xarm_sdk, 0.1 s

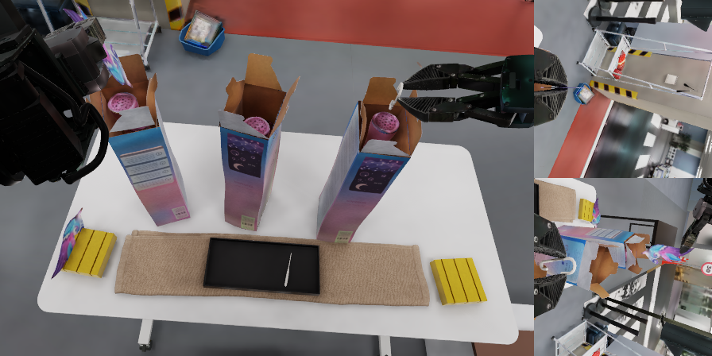R 532 -228 547, 30 88 -37, 95 -23 21, 20. L 569 229 608, 91 19 -36, 29 -93 22, 1. Camera 156 2 937, 50 -5 -86, -1 -100 5
right.set_servo_cartesian([531.8, -228.4, 547.2, 150.7, -64.7, 103.2])
right.set_gripper_position(182)
left.set_servo_cartesian([568.7, 228.6, 607.9, 149.0, -64.8, 45.6])
left.set_gripper_position(11)

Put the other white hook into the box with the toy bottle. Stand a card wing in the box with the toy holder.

right.set_servo_cartesian([536.1, -228.7, 526.5, 153.3, -66.6, 100.8])
right.set_gripper_position(90)
left.set_servo_cartesian([587.5, 235.4, 557.3, 152.0, -57.7, 42.1])
left.set_gripper_position(0)
